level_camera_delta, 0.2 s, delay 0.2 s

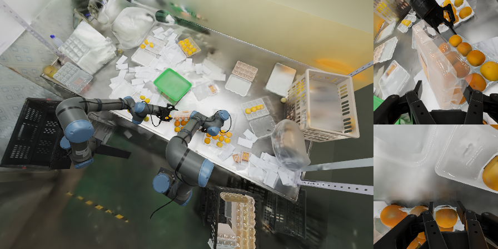R 112 1194 338, -46 89 -4, 8 0 -100, 43. L -89 1094 420, 78 62 7, -35 52 -78, 71. Camera 1223, 0 96 29, 100 0 0

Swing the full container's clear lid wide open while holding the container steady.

R500500500500500500499 L492492523479483498490
